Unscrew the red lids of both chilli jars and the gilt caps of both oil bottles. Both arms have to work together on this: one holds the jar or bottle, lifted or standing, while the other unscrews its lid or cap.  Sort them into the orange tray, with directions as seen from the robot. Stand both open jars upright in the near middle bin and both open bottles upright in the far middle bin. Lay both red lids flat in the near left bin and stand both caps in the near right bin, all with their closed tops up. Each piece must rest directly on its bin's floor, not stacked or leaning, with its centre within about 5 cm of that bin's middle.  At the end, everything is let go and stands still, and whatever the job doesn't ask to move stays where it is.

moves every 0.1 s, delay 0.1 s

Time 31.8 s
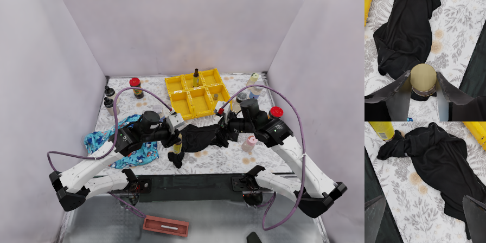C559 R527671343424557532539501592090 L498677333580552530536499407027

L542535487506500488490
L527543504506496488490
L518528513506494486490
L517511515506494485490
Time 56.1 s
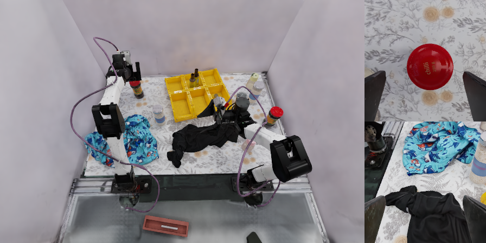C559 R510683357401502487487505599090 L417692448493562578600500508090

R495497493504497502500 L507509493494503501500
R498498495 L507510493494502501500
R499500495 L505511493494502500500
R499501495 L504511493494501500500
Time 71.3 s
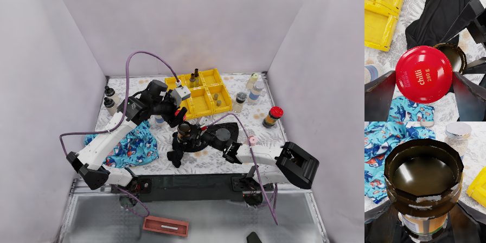C559 R493690354411502546546501589057 L488664363563566541554501416066

L489542558499510500490
R504493514499504499490 L505547564500512500490
R509486528499508499490 L509546568501512499490
R516477551498515499490 L508536565504510497490
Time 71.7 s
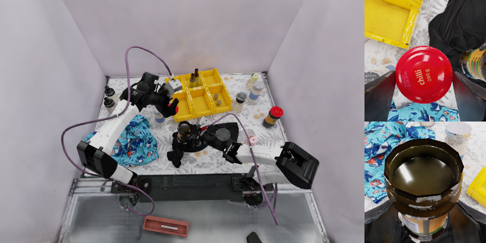C559 R494691355412504548548501588057 L483680382562571534551497414066

R519464570499520500490 L507523563507509495490
R520459581500523500490 L507510551508508494490
R521466585499524500490 L506503540508507495490
R522486587496524497490 L505498523506506496490
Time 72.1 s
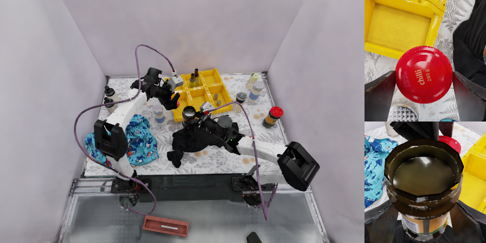C559 R500678377424501565565501576057 L484689398564569533548497412066

R525503587493524495490 L503495512505505496490
R526509587492525495490 L502494505504504497490
R527507586494525496490 L501495504503503497490
R525506581496522498490 L500495503503503497490
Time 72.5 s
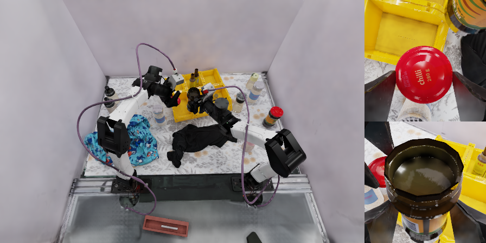C559 R507681402442509581581501558057 L485689400565568533546499411066

R524506577498518499490 L500495503503503497490
R521513564499512500490 L500496503502502498490
R518520554499508500490 L500497502
R512518540500504501490
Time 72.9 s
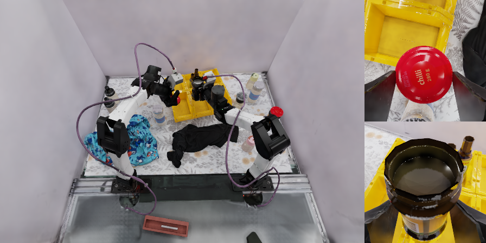C559 R514687422456513589589501545057 L485688401567567533544500410066

R506510532502501502490
R501494522505500503490
R497481516507499504490
R496474513508499504490
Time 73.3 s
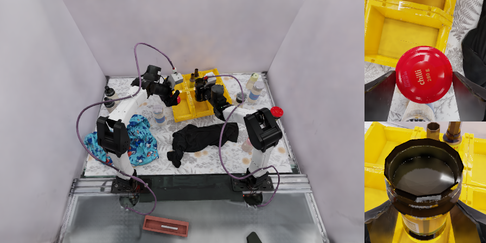C559 R517696427458518589591501542057 L485688401568566533544500410066

R496475512507499504490
R497478511506499503490
R497481510505499503490
R498485509504499502490
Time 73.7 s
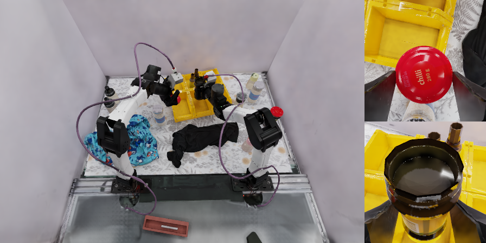C559 R516692429457513589590501543057 L485688401568566533544500410066

R500492506503500502490
R501500503
R501506500
R500507499
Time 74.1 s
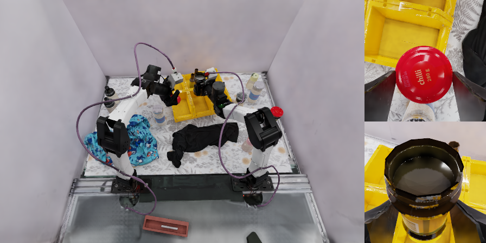C559 R516688431457509590590501543057 L485688401568566533544500410066

R500505498
R500503498
R500503498
R500503498
R500502498
R500503498
R500503498
R497512499499500499490
R493520500499500498490
R492537502
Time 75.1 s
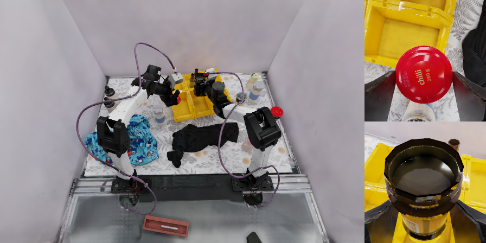C559 R516689431457509590590501543057 L485688401568566533544500410066

R493552504
R492557505
R492555504
R494539502
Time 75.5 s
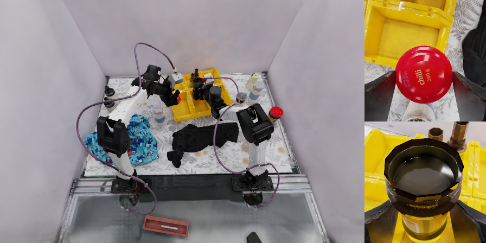C559 R514706433457513589590501544057 L485688401568566533544500410066

R497522500503500500490
R499505499505501500490
R501497499505501500490
R500497499504501500490
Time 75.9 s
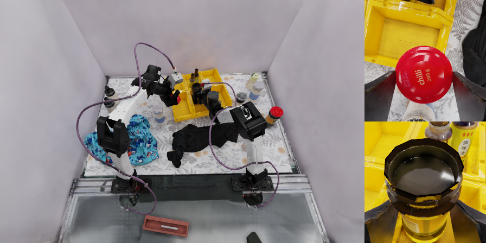C559 R513711434457512589590501544057 L485688402567566533544500410066

R501502498
R501504497501500499514
R501504497
R501503497500500498506
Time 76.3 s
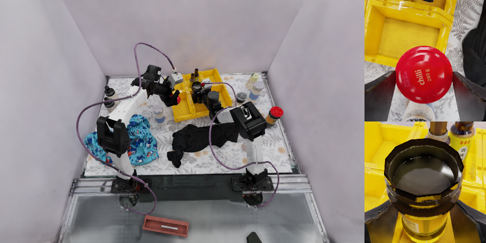C559 R512708435456506590590500544068 L485688401567566533544500410066

R502509496496500497494
R502522494491500495500
R502528493488500494504
R502528493487500494519
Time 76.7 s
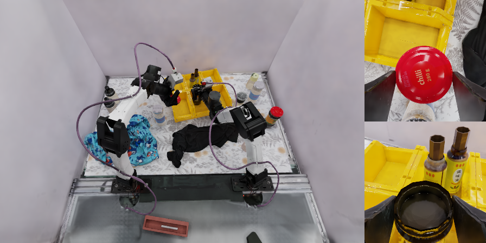C559 R512702436457498590590500543064 L485688401567566533544500410066

R502528493487500493519
R508526482487500493515 L508505515504503505490
R513524470487500493505 L516509529507506510490
R521517453486500493508 L527519547512510518490
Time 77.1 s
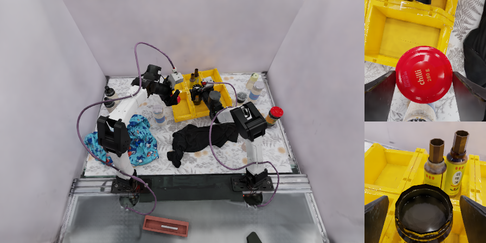C559 R513700434457497590590500543085 L485688406566567535544503410066

R526511442486500493506 L533530553514513525490
R527493440486500493505 L526541538513513526490
R526481443486500493500 L513547522512512525490
R536484447481506493500 L499542505508509520490
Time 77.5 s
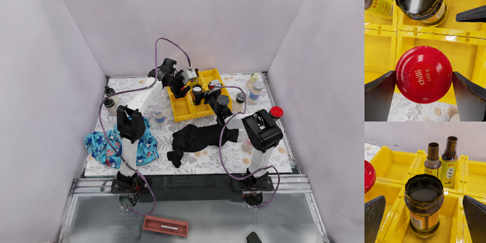C559 R521683418457491590590500543090 L496699420555575535529522407066

R547498449476511492500 L495530503508506515490
R565533456466521492500 L498521503506504509490
R578561462459528493500 L501514502504503505490
R591583469454534495500 L504507501503503502490
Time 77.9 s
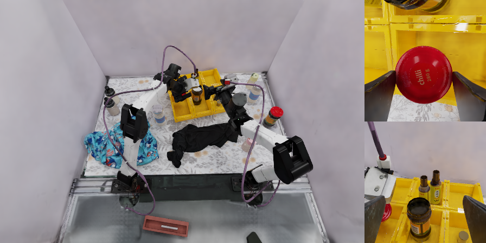C559 R535658405469486594595504532090 L493705421548580537523529407066

R597593471452538496500 L505506500503502501490
R598591468452539498500 L506506499502502501490
R598585464453539500500 L506507498
R598577460455539501500 L505504497
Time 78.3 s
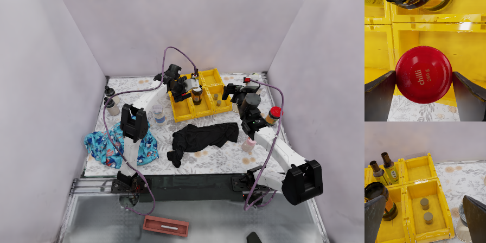C559 R563666400504508600599512495090 L493706422547580538522531407066

R596565457458539503500 L504501498
R593555454461539504500
R591552451461538505500 L499497500
R587556452462536506500 L498497501
